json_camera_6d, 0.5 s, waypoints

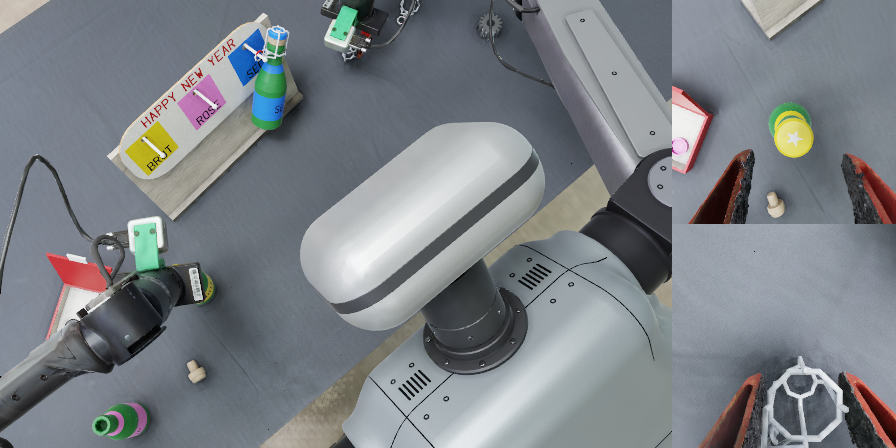R 23 -322 1135, -13 54 83, -91 -39 11, 37. L -227 73 865, -6 -14 99, 99 -15 4, 46. Camera 1064, 0 -24 -97
{"right": {"position": [0.023, -0.322, 1.135], "rotation": [-0.382, 0.746, -0.545, -0.914, -0.391, 0.106], "gripper": 0.037}, "left": {"position": [-0.227, 0.073, 0.865], "rotation": [-0.144, -0.979, -0.145, 0.988, -0.151, 0.036], "gripper": 0.046}}

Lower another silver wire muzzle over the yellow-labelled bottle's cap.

{"right": {"position": [0.025, -0.334, 1.111], "rotation": [-0.390, 0.747, -0.538, -0.910, -0.401, 0.103], "gripper": 0.000}, "left": {"position": [-0.226, 0.073, 0.865], "rotation": [-0.144, -0.979, -0.146, 0.988, -0.150, 0.035], "gripper": 0.046}}
